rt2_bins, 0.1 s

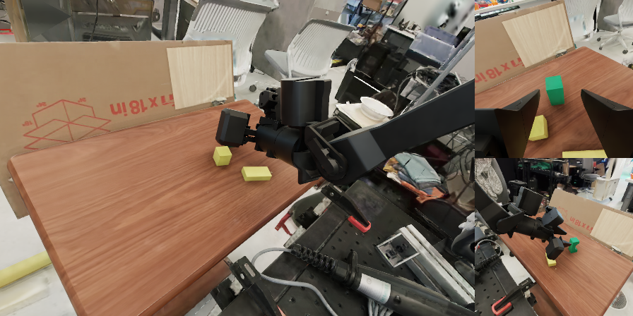R 560 -62 82, 81 -35 -47, -45 -88 -13, 55. Camera 313 308 367, 43 -64 -64, -64 -71 28

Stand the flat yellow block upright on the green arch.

0 124 127 126 139 132 119 94
